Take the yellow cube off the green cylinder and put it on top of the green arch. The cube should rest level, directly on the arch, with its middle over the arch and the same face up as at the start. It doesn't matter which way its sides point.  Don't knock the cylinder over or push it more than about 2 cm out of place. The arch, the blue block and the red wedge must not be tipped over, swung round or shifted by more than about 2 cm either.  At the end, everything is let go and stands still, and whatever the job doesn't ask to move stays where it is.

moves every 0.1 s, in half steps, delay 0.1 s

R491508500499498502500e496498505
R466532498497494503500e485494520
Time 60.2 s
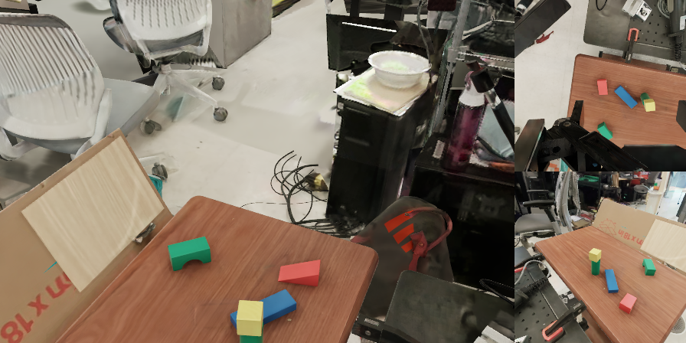C535 R542532367507600506475508404088e626468282

R428568495490490507500e465486539
R386612487485484509500e440480563
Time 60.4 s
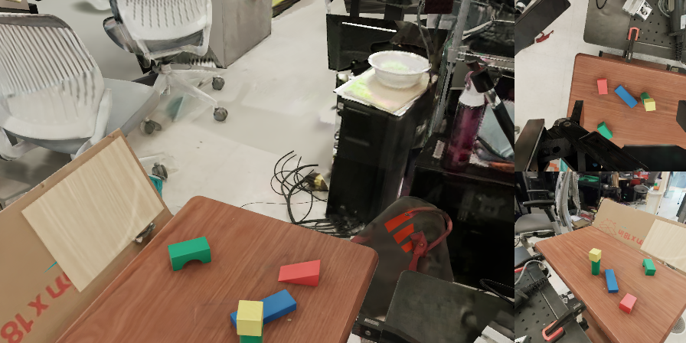C535 R539535366506600506476507403088e625468284

R355654478480480511500e411476583
R342688468478478510500e385478594
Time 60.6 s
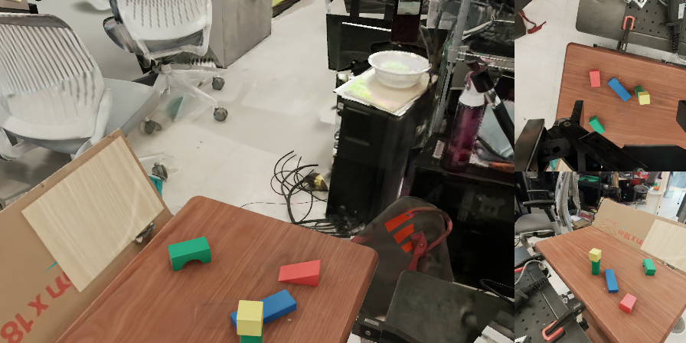C535 R529544365503600503480503402088e621467289

R344712458479480508500e361484592
R360726452482484505500e342494582
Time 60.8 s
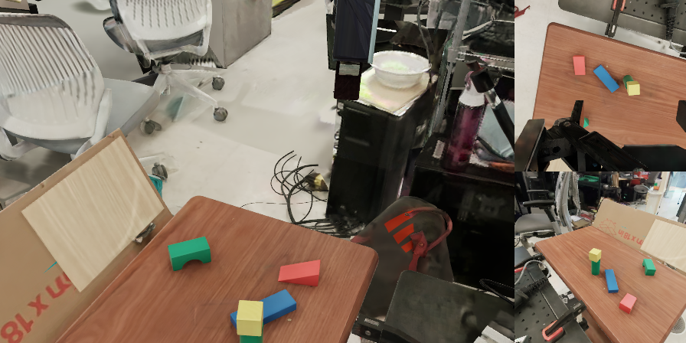C535 R517559361500600497485497401088e612465295

R384728451488488503500e332506564
R409722458495490502500e332516544
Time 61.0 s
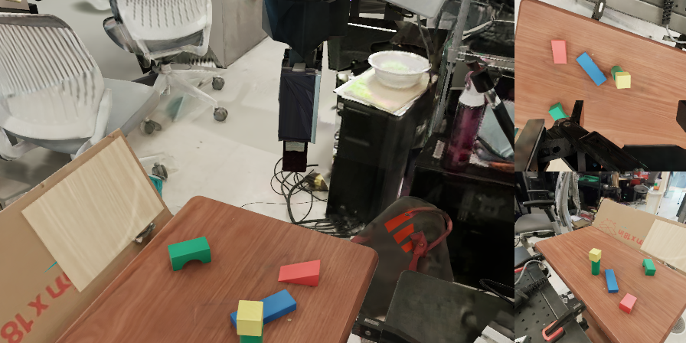C535 R507577356499600493489493401088e601465300

R437706468502492501500e338526525
R461684479507494499500e355532511
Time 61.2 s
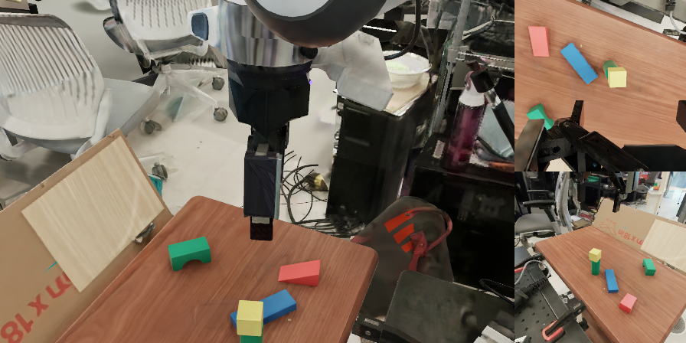C535 R502593353499600493490493401088e589466303

R481652488512496499500e376534498
R491614496513496499500e403530488
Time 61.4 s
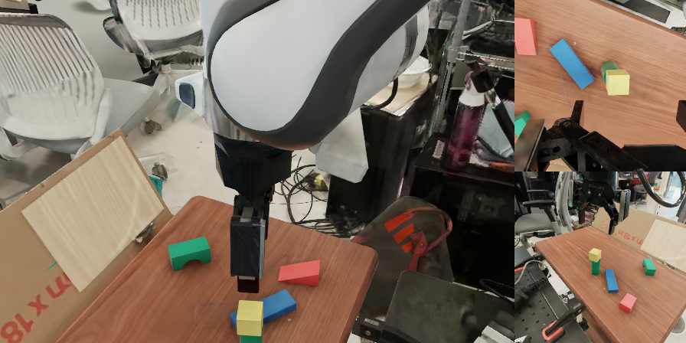C535 R500607351500600495491495401088e578469304

R496570505511496500500e435522485
R499534508505498502500e467512490
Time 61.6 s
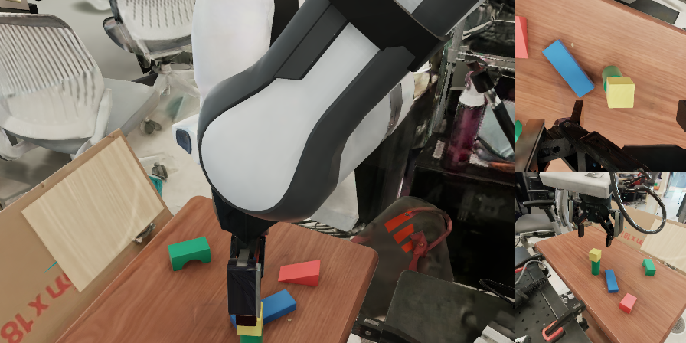C535 R500615350501600499492499400088e572471303

R498508510
R499496508
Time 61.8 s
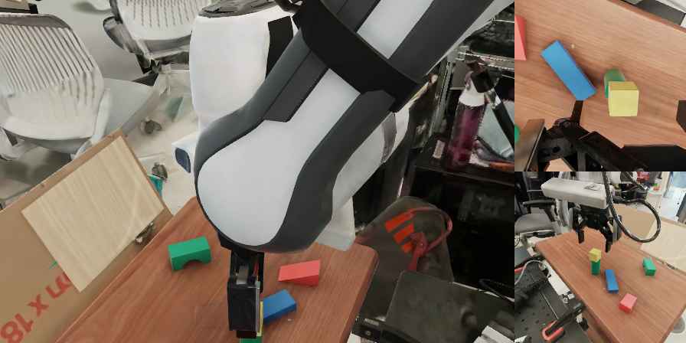C535 R500617351502600500492500400088e569472302

R498492505
R497492503
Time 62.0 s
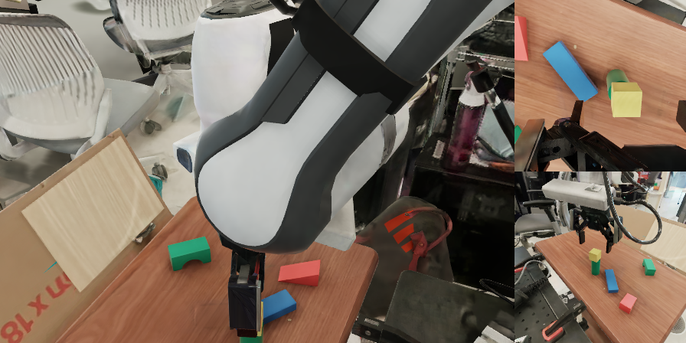C535 R500617352501600500491500400088e569472302

R496492500
R496494498
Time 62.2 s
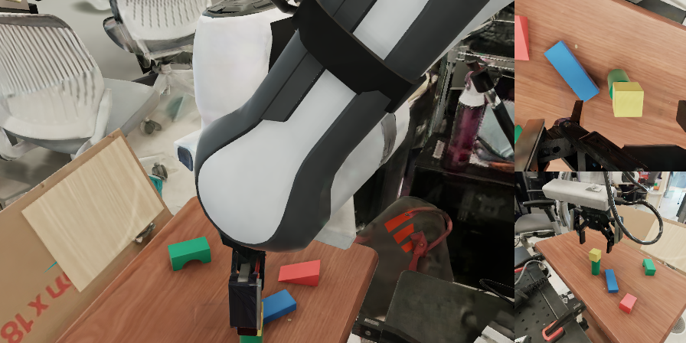C535 R500616352501600500492500400088e569472302

R497494497
R499494497
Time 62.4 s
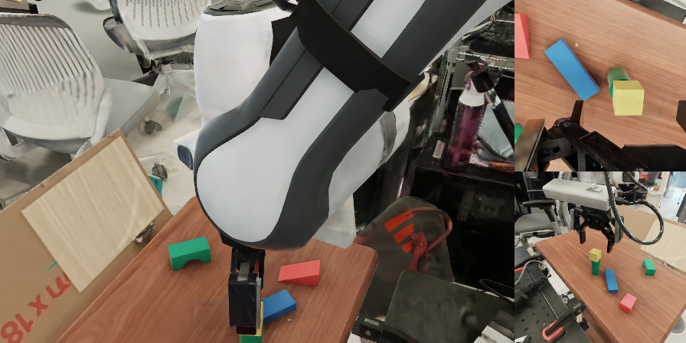C535 R499616352500600500492500400088e569472302

R501496498
R501496498
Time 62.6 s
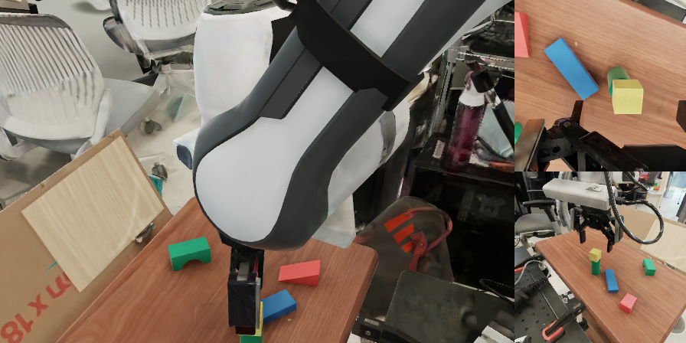C535 R499616352500600500492500400088e569472302

hold
hold
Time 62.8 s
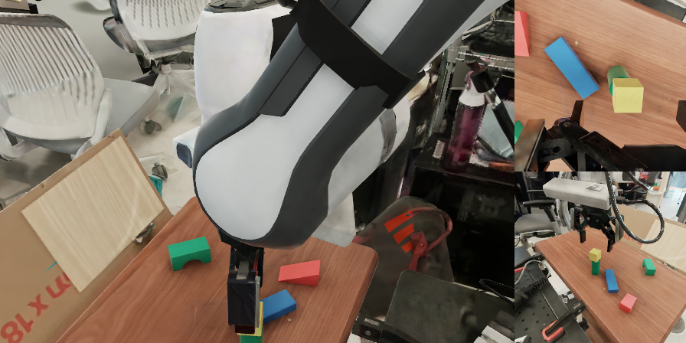C535 R499616352500600500492500400088e570472302

R503500497
R503502497
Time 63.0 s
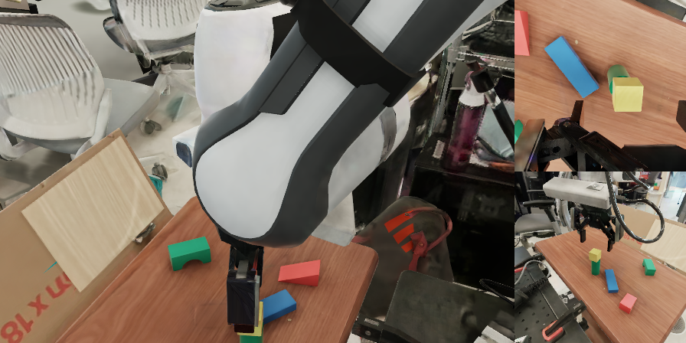C535 R499616352500600500492500400088e570472302

R503502497
hold
hold
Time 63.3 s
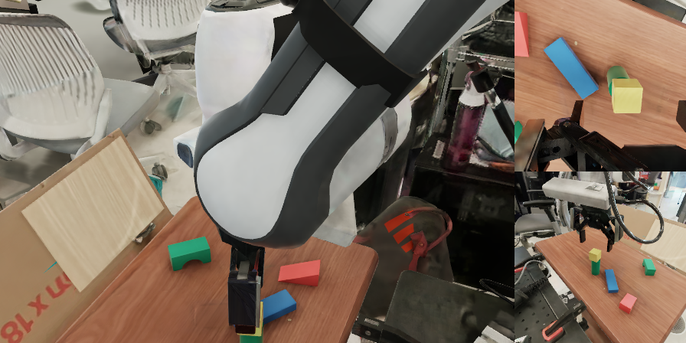C535 R499616352500600500492500400088e570472302

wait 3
R497514501
R495528502500502500500
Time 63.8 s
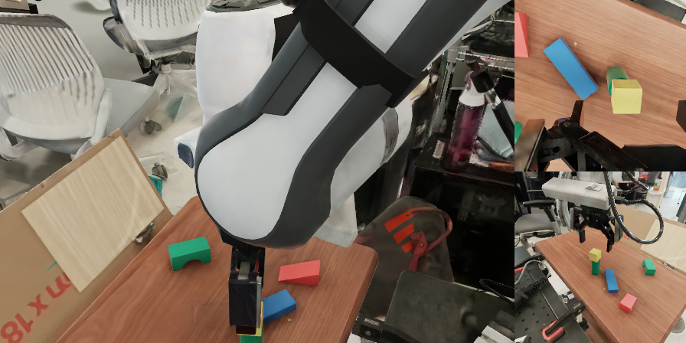C535 R499616351500600499492499400088e570472302

R495540502501502498488
R494550504503502499488
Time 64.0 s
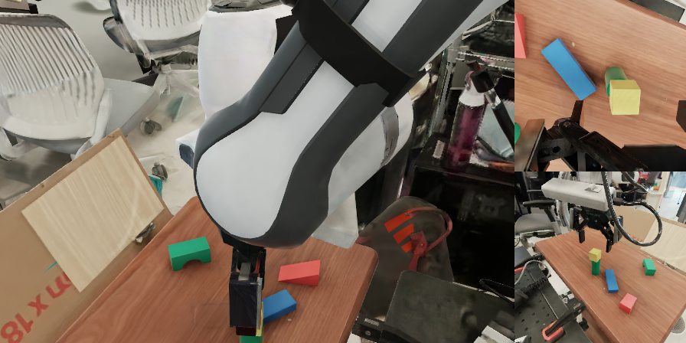C535 R499616351499600499491498400087e569472302

R494550508503500497483
R495546511503500497493
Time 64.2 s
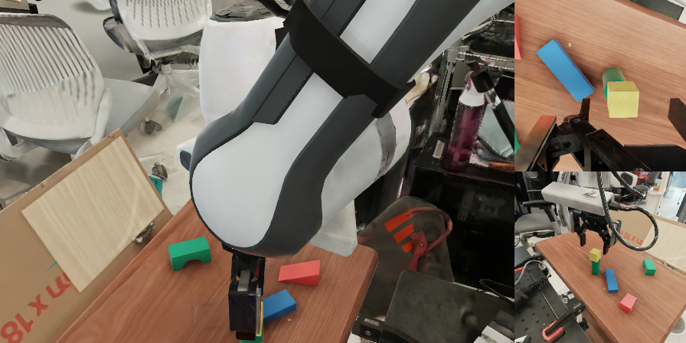C535 R499619350499600498491498400076e567473302

R496534514503500497488
R494526515503500499495
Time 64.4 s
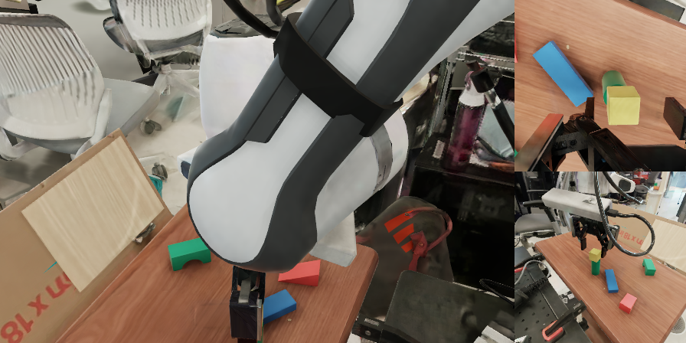C535 R500621350500600499491499400069e565473302

R492518514503500499460
R491514511503500499460
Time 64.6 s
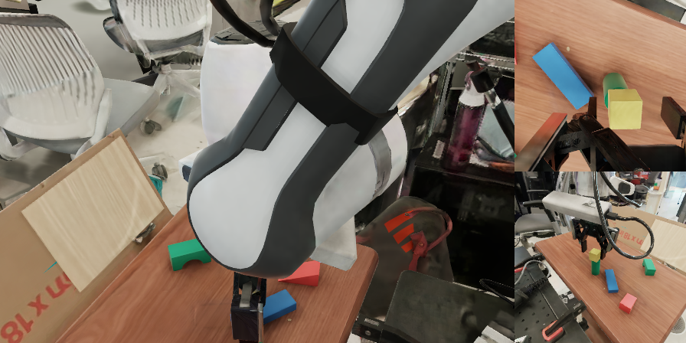C535 R500622350500600499491499400064e565474302

R491514511503500499460
R491514511503498499460
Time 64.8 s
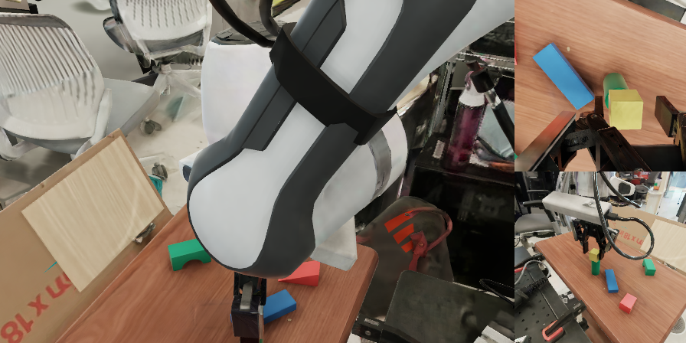C535 R500622350500600499491499400045e565474302

R491514511503500499460
R492510509501500498466
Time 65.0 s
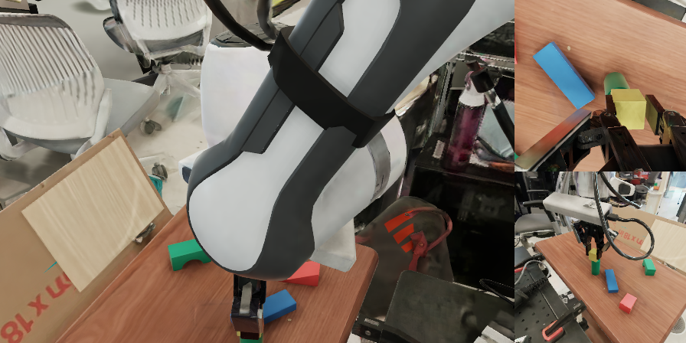C535 R499622351499600499491499400029e564474302

R495510507501500498472
R500510504501500498472
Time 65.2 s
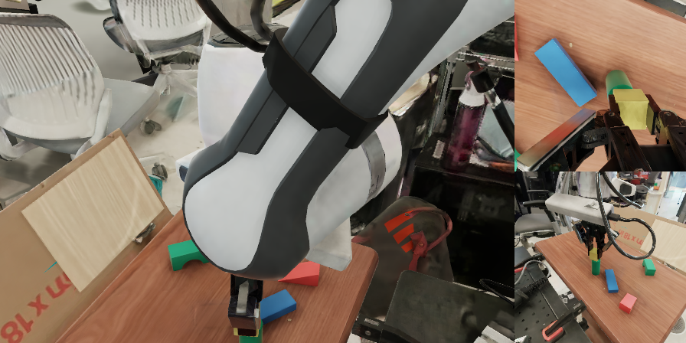C535 R498622351499600500491500400029e564475302

R504508502501500498472
R506508501
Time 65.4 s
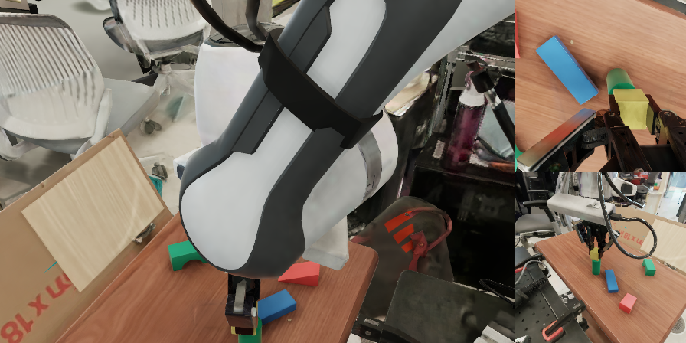C535 R498622352499600500491500400029e563475302

R506508501
R506508501
R506508501
R506494501
R506478501
R499466513
R493454525
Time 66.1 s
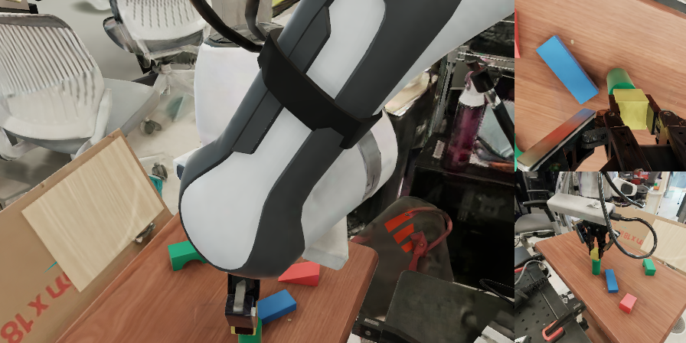C535 R498622352499600500491500400029e563475302

R482454547
R472460564
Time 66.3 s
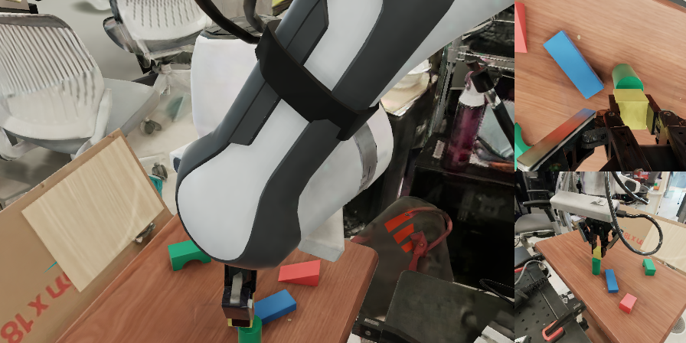C535 R496620355498600501491501400029e563475303

R469470571
R467486581
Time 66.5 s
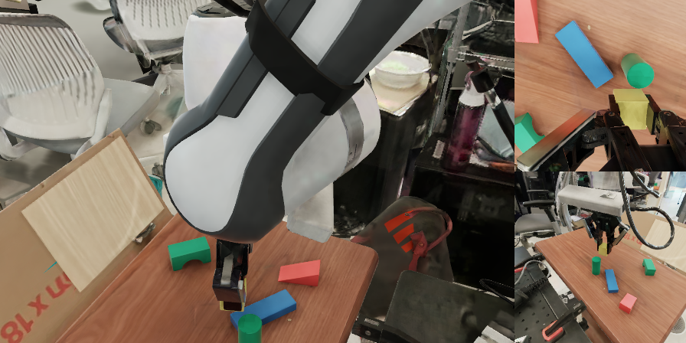C535 R493617360498600501491500400029e563475304

R463500584
R459508578
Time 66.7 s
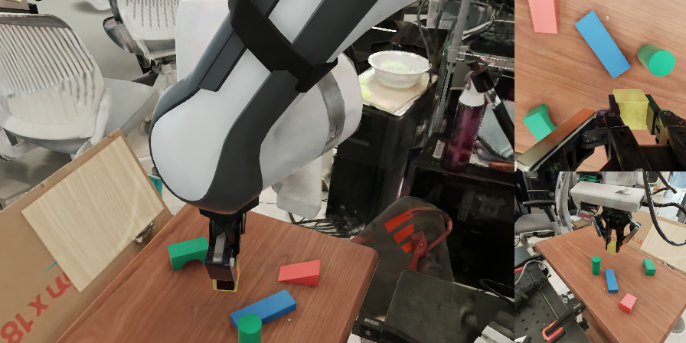C535 R491616367498600501491501400029e560477305

R455514578
R451518577
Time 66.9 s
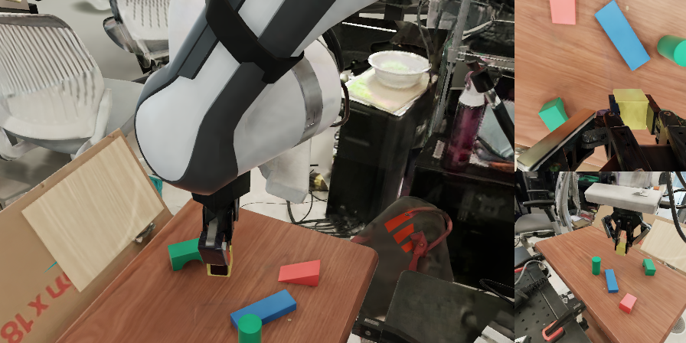C535 R488618373498600501490501400029e556480307

R452518575
R453520573
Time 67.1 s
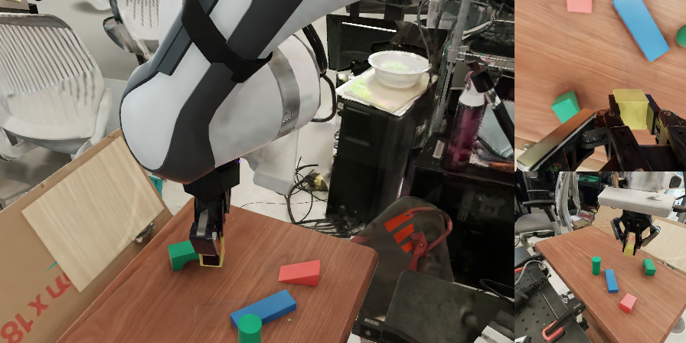C535 R485619379499600501491501400029e552484310

R457520568
R461518559
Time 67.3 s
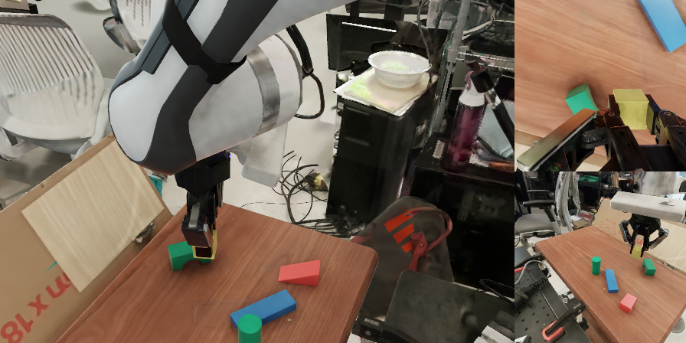C535 R482622384499600501491501400029e548488312

R466514548
R472508534
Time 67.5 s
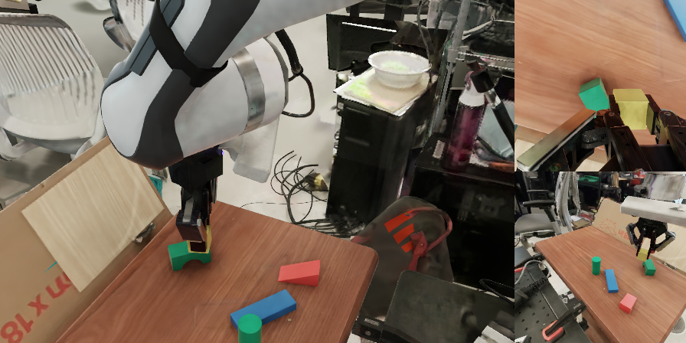C535 R480624388499600501491501400029e546491315

R478506525
R482504516
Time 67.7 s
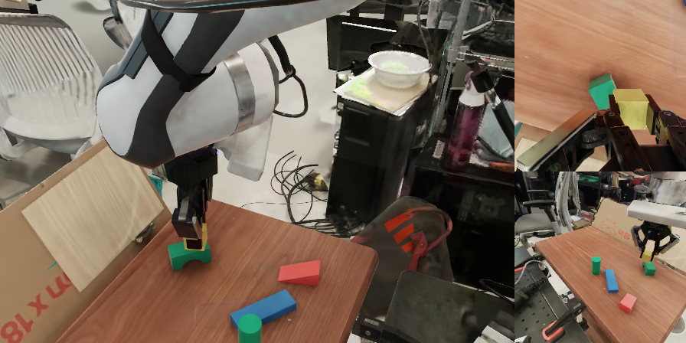C535 R478626391499600501491501400029e544494316

R485504513
R489502510
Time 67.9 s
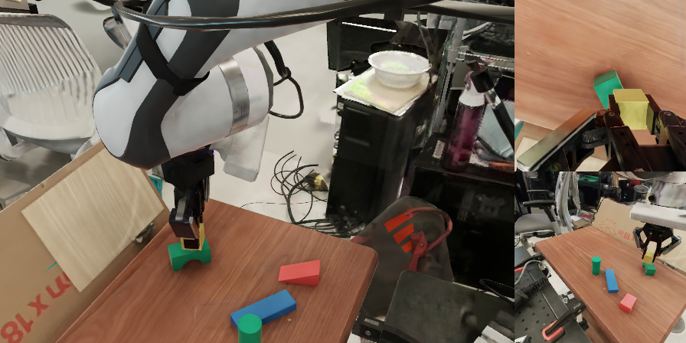C535 R477627392500600501491501400029e543496317

R491502511
R491500511
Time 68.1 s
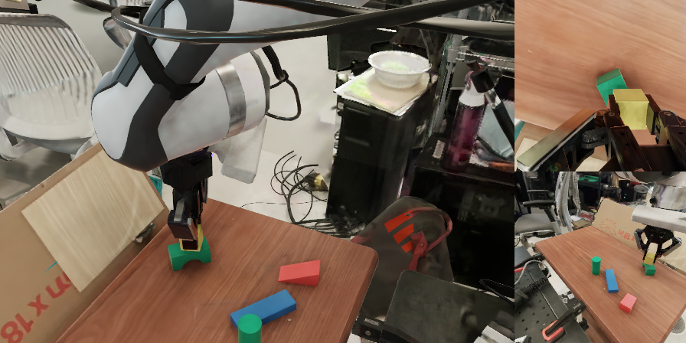C535 R477628393500600501491501400029e542497318

R492500509
R492496508
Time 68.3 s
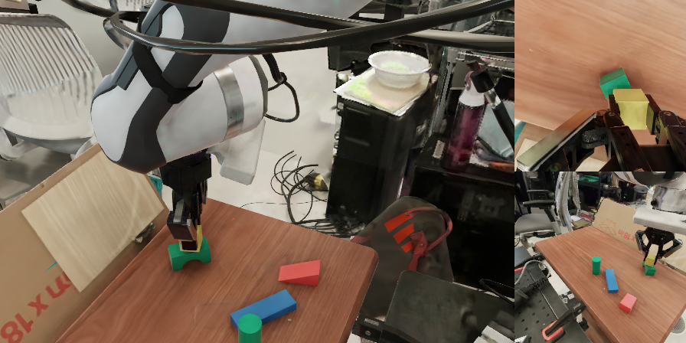C535 R476629394500600501491501400029e541498319

R495492502
R496486500
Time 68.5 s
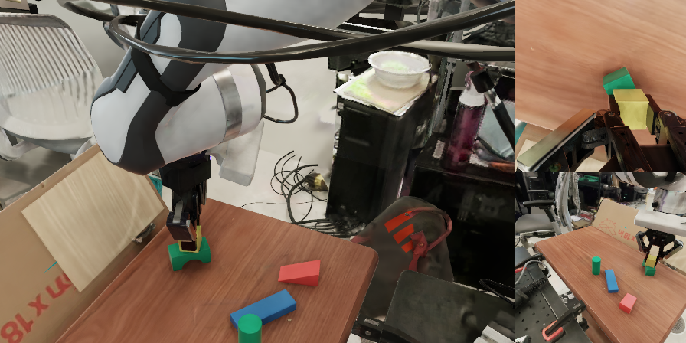C535 R476630394500600501491501400029e541499319

R497486497
R497486497
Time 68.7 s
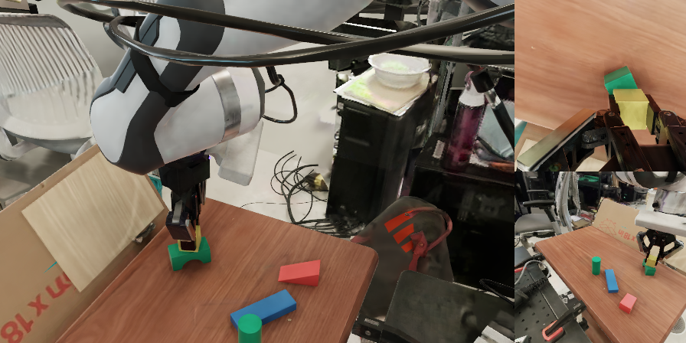C535 R476630395500600501491501400029e541499319

R499486497
R499486497
